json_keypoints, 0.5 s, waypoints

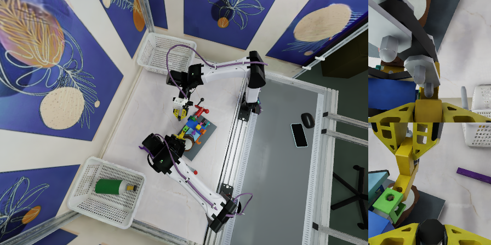R 376 -51 193, -5 90 -44, 100 5 -1, 14. L 341 52 184, -10 -54 -84, 99 -14 -3, 16. Camera 293 115 847, 8 -22 -97, -95 -31 -1
{"right": {"points": [381.6, -158.7, 244.8, 358.5, -51.7, 192.6, 392.9, -49.9, 192.4]}, "left": {"points": [353.5, 116.7, 283.9, 358.7, 49.7, 182.9, 323.3, 54.8, 184.1]}}

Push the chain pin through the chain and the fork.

{"right": {"points": [382.7, -158.5, 245.2, 365.4, -51.5, 192.9, 385.4, -50.2, 192.8]}, "left": {"points": [352.8, 116.5, 286.0, 350.4, 50.9, 185.0, 330.6, 53.6, 185.7]}}
